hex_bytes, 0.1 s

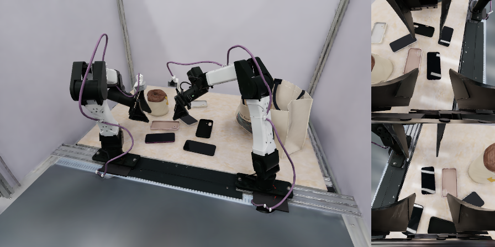R -51 535 851, -84 53 -6, 1 12 99, 86. L -173 526 824, 92 40 0, 3 -7 -100, 85. Camera 668, 0 57 82, 100 0 0

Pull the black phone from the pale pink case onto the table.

7DF7ED80080080080000081F7FF7F97FE7FE809000
